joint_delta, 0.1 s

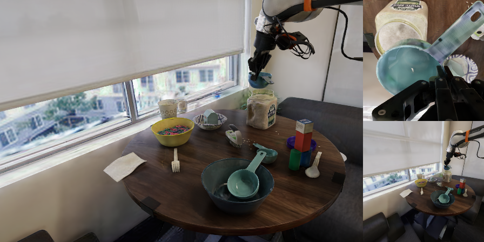R joints -6 21 -10 -73 5 111 -15, 721 -168 227, 29 -5 -96, 0 100 -5, 5. Camera 292 604 423, 69 -61 -39, -69 -72 -9

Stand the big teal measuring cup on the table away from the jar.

R542485506482471502570496
